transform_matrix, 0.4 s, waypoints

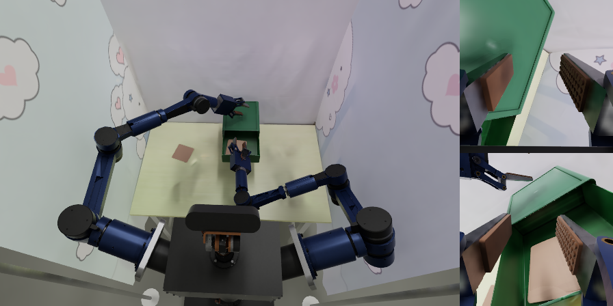R 503 -32 256, 96 5 -27, -11 -84 -52, 44. L 679 -48 286, 38 -66 -64, 32 -56 77, 45. Camera -187 -29 1282, 52 3 -85, 4 -100 -1
right matrix: 0.257 -0.108 0.960 0.503 -0.534 -0.844 0.048 -0.032 0.806 -0.525 -0.275 0.256; gripper: 0.044
left matrix: 0.867 0.320 0.382 0.679 0.498 -0.557 -0.664 -0.048 0.000 0.766 -0.643 0.286; gripper: 0.045

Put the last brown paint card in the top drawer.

right matrix: 0.259 -0.107 0.960 0.491 -0.533 -0.845 0.050 -0.033 0.806 -0.524 -0.276 0.259; gripper: 0.045
left matrix: 0.867 0.319 0.382 0.679 0.498 -0.557 -0.665 -0.048 0.000 0.766 -0.642 0.286
